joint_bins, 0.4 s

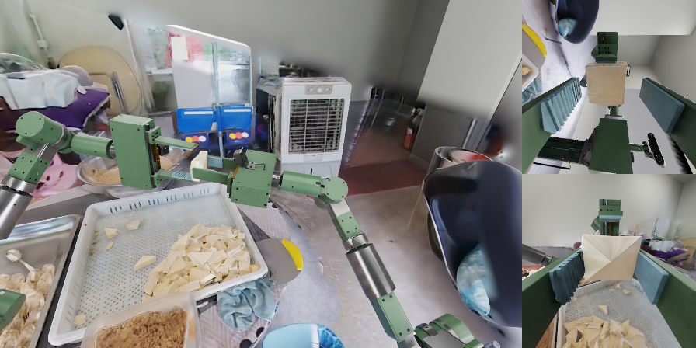R joints 147 -97 -113 -72 90 57 -50, 601 125 321, 12 99 10, 99 -12 0, 52. L joints -139 -69 110 -93 -112 79 -45, 606 158 330, -11 -99 -10, 0 -10 99, 69. Torso joints 505. Base. Camera 133 -2 581, 86 1 -51, 2 -100 2

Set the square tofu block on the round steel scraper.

128 128 128 128 128 128 128 146 115 138 118 139 116 141 127 104 128 128 128 128
